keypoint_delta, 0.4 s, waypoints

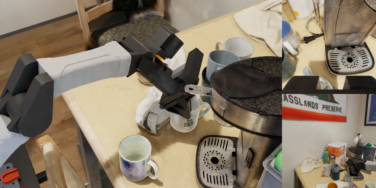R 118 711 572, 74 63 -21, -27 -1 -96, 9. Camera 805, 0 74 67, 100 0 0

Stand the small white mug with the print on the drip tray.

R503422499514481500519485517
